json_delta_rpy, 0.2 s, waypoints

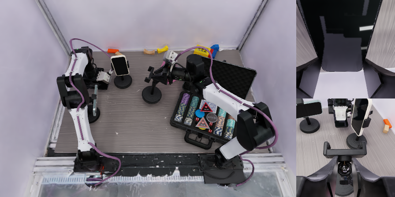R 349 0 269, 33 94 -14, 95 -32 8, 24. L 460 384 62, 0 -1 -100, -99 17 0, 71. Camera -175 18 965, 50 2 -87, -1 -100 -3

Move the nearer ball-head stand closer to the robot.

{"right": {"position": {"x": -45.4, "y": -12.7, "z": -30.3}, "rotation": {"roll": -1.8, "pitch": 1.7, "yaw": 12.8}, "grip": 0.00}, "left": {"position": {"x": -0.8, "y": -0.1, "z": -0.8}, "rotation": {"roll": -0.1, "pitch": 0.2, "yaw": 0.1}, "grip": 0.35}}
